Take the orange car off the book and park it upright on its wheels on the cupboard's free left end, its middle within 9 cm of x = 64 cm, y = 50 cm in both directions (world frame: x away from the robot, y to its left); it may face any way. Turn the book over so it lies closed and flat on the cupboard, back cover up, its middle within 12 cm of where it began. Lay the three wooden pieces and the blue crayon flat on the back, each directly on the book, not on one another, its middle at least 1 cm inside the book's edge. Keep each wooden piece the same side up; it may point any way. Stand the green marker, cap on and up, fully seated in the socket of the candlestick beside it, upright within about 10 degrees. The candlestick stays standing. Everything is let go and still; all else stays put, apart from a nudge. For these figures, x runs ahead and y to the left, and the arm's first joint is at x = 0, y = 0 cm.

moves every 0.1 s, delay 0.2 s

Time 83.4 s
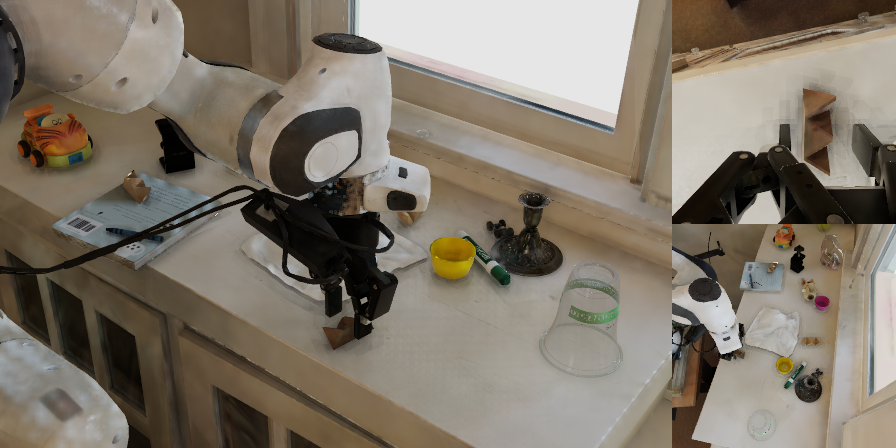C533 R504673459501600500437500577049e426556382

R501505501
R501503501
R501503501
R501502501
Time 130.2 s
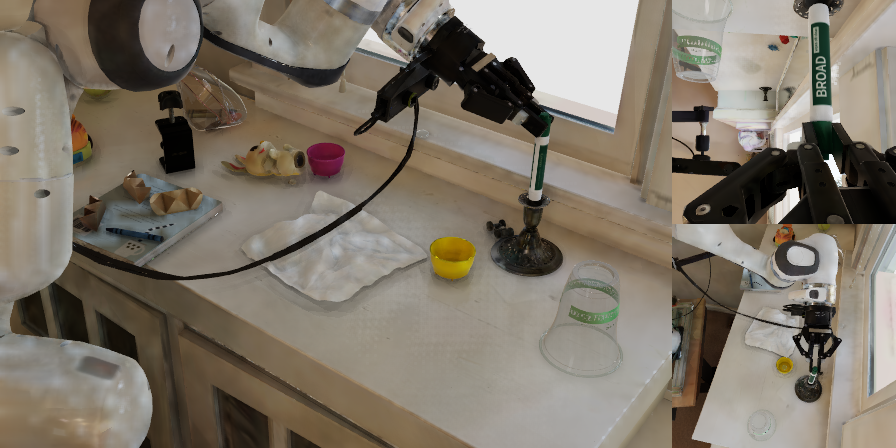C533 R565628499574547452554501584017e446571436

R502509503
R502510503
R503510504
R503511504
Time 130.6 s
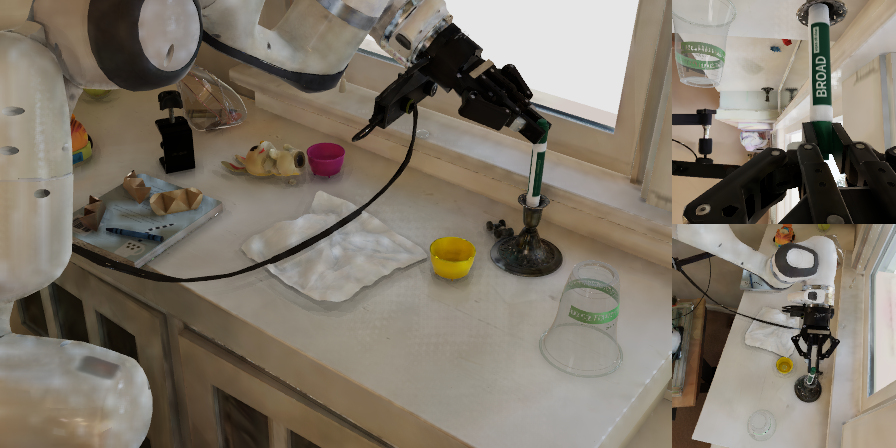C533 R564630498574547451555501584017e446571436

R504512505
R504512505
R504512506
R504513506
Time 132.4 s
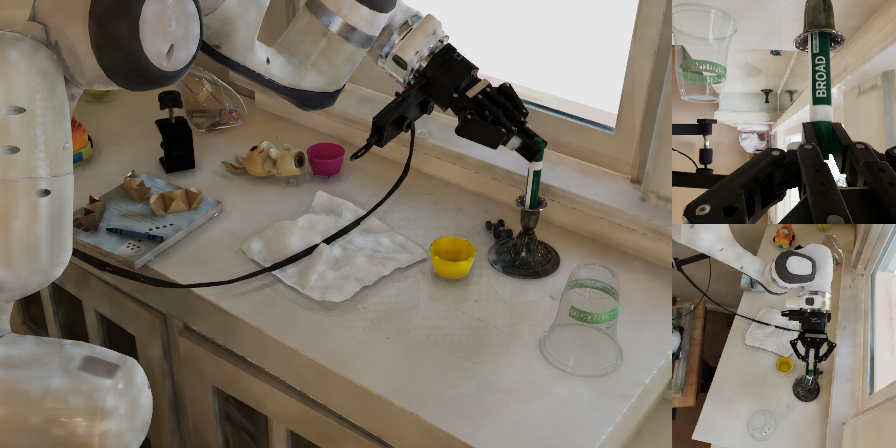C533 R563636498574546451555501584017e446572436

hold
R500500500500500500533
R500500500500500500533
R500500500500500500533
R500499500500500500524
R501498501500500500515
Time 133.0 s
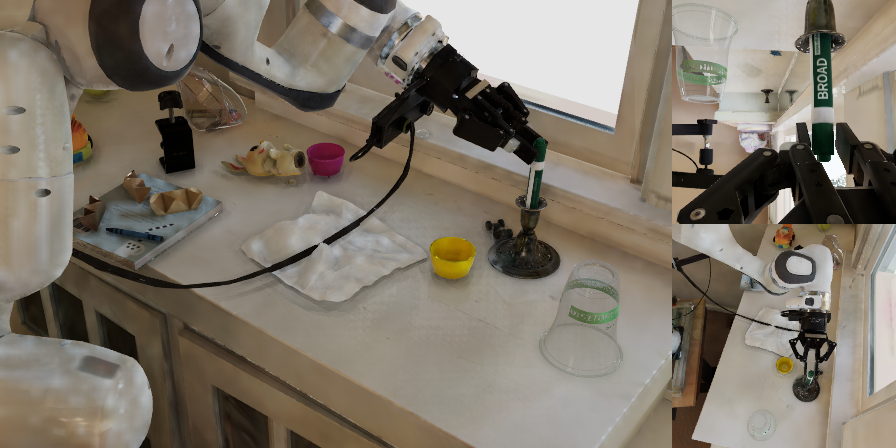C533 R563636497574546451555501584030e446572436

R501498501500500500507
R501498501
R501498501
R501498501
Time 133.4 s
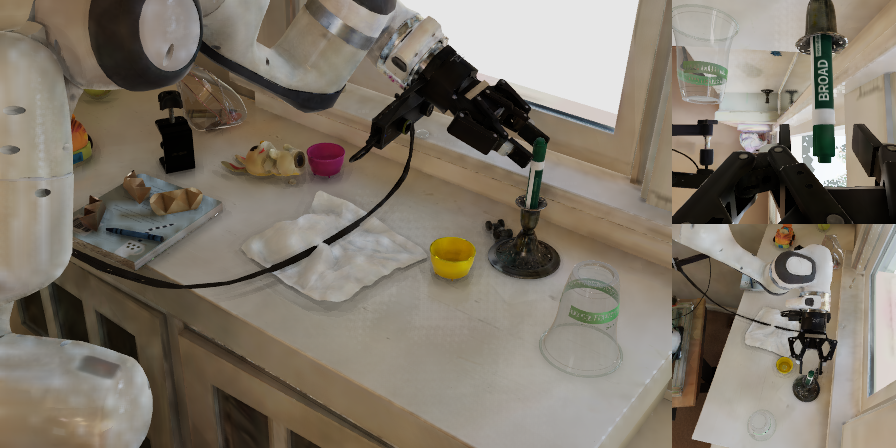C533 R563636497574546451555501584050e446572436

R501498501
R501498501
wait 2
R497497503
R492494505
R484487510
R475481514
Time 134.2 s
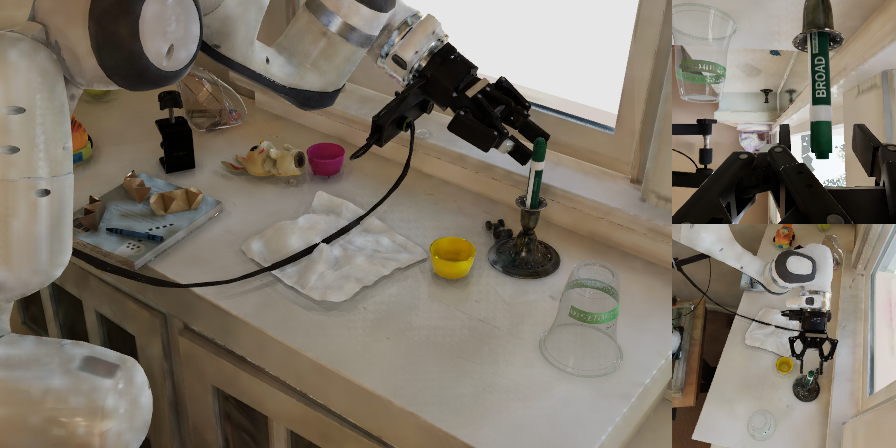C533 R563636498574546451554501584050e446571436

R471472514
R470465514
R472460512
R475458510499501503500
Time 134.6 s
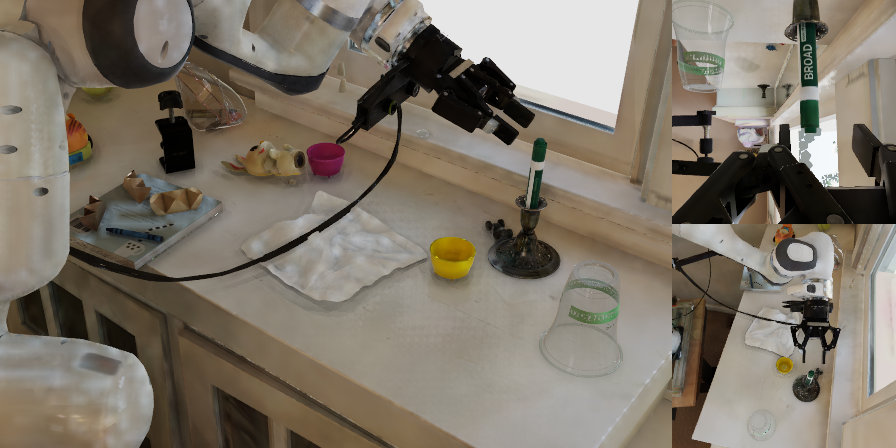C533 R558629503576544452554499584050e444571436

R480467507499501504500
R484476504499501504500
R489489501499501504500
R492498499499501504500
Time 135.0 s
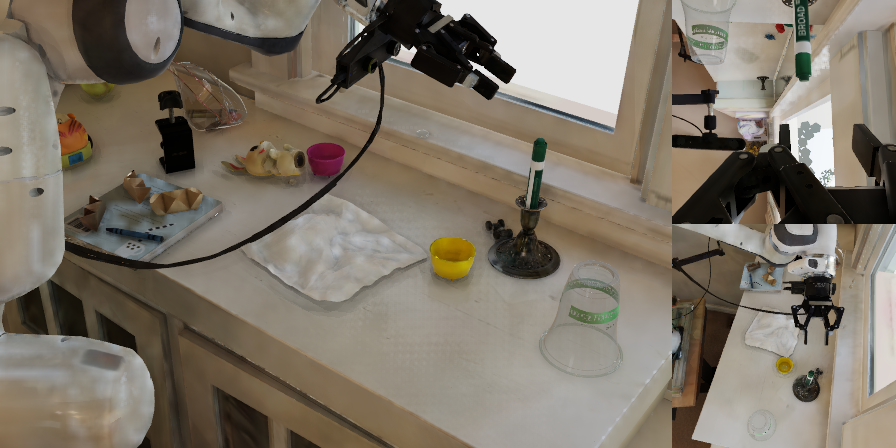C533 R552616507576544452554498584050e441570435

R494503498498501504500
R494504498498501504500
R494504498498501504500
R494504499498501504500
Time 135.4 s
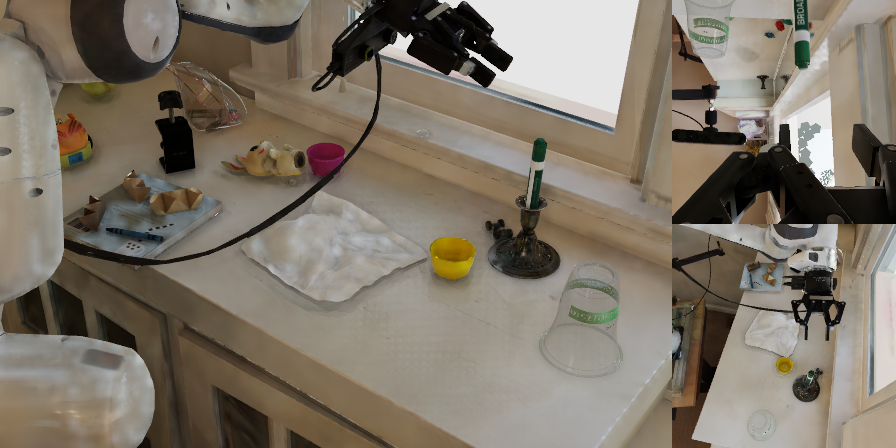C533 R551614507576544453554498584050e441570435

R495503500499501503500
R498502500
hold
R502501500
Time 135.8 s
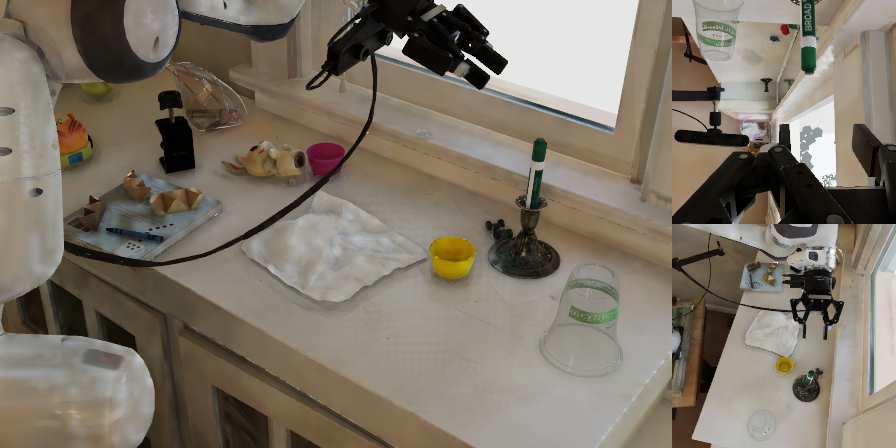C533 R549614507575545451554501584050e441570435

R503501500
R502501500
hold
hold
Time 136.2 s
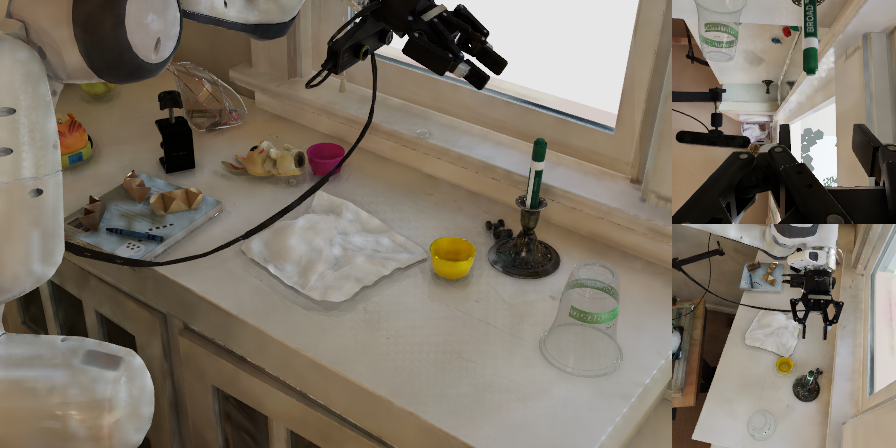C533 R549615506574546451555501584050e441570435

hold
hold
hold
hold
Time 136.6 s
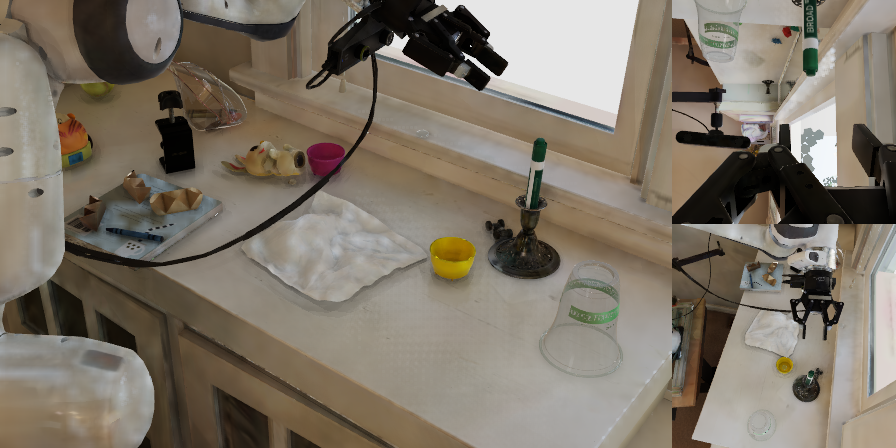C533 R549615506574546451555501584050e441570435

hold
hold
hold
hold
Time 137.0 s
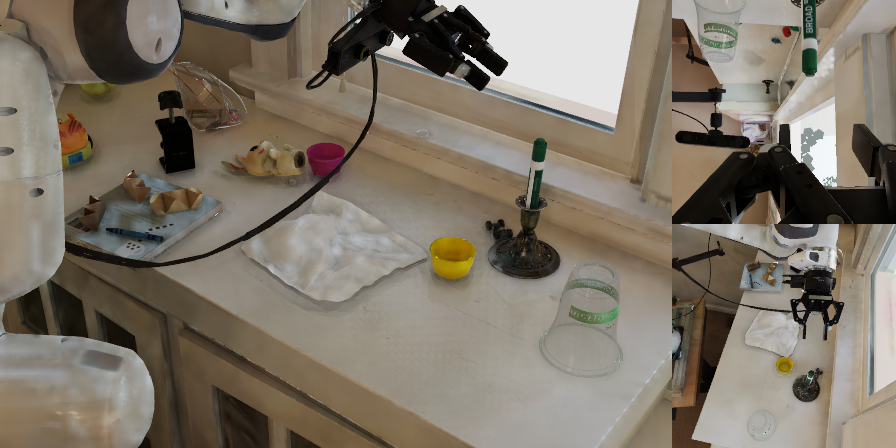C533 R549615507574546451555501584050e441570435

hold
hold
hold
hold
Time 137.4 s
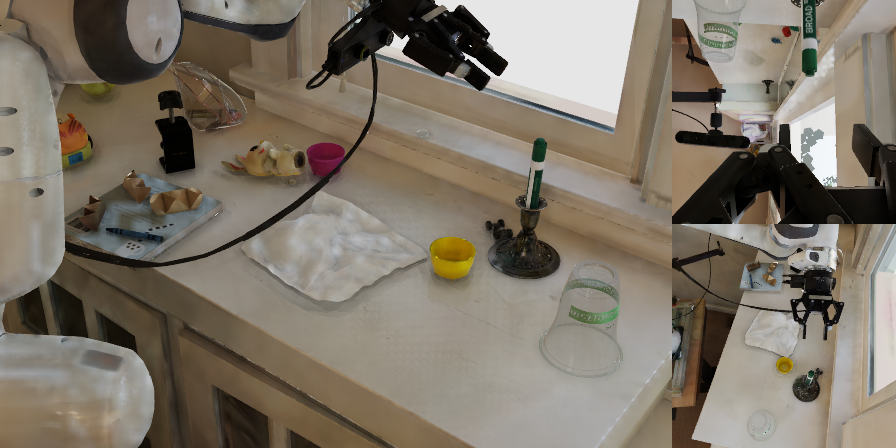C533 R549615507574546451555501584050e441570435

done
